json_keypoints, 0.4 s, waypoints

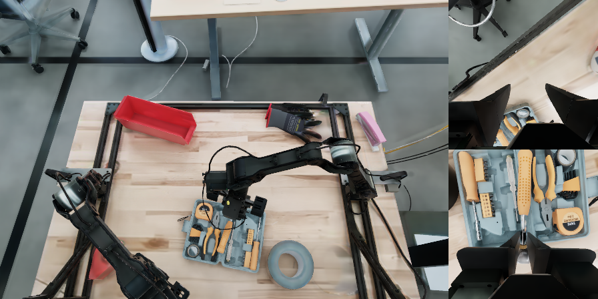R -74 -34 55, -29 9 -95, 33 95 -1, 9. L -295 179 77, 0 0 -100, 55 84 0, 65. Camera -309 -19 1014, 43 2 -90, 1 -100 -2
{"right": {"points": [-39.8, -44.9, 169.7, -79.2, -47.4, 55.4, -69.7, -19.9, 55.2]}, "left": {"points": [-295.6, 179.4, 197.4, -272.0, 214.5, 77.3, -318.7, 143.6, 77.4]}}

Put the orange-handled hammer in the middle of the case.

{"right": {"points": [-72.0, -68.2, 167.5, -110.6, -72.1, 53.5, -107.1, -52.4, 53.4]}, "left": {"points": [-295.7, 179.4, 197.5, -272.2, 214.2, 77.4, -318.8, 143.7, 77.6]}}
